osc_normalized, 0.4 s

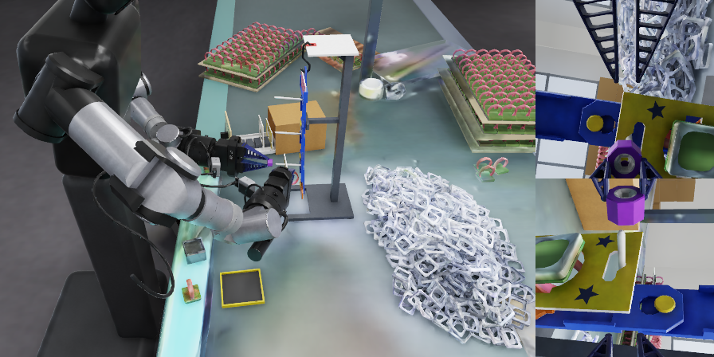R 465 -30 164, 32 93 -20, 9 18 98, 17. L 395 25 162, 95 -32 -3, -8 -17 -98, 19. Camera 384 -1032 962, 1 78 -63, 100 -2 -1

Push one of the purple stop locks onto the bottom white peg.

[0.021, 0.053, -0.016, -0.004, 0.000, -0.004, 0.71, -0.003, -0.001, 0.005, -0.003, 0.000, 0.001, 0.87]
